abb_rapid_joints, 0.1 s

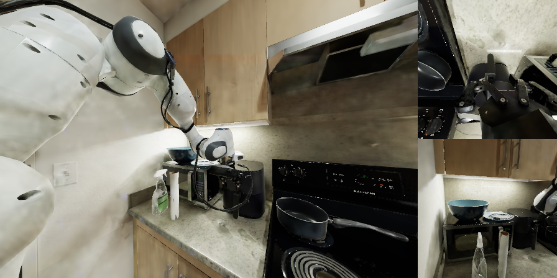R joints 8 25 -22 -116 29 158 -26, 660 -161 208, 34 -4 -94, 14 99 1, 63. Camera 10 -298 483, 92 38 0, 38 -92 -2
MoveAbsJ [8.1,25.2,-21.6,-116.4,28.8,158.1,-25.6], vmax, fine, tool0;
g_MoveTo 63.4;

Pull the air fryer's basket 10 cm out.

MoveAbsJ [6.2,28.5,-20.1,-113.8,30.4,159.7,-27.5], vmax, fine, tool0;
g_MoveTo 64.0;
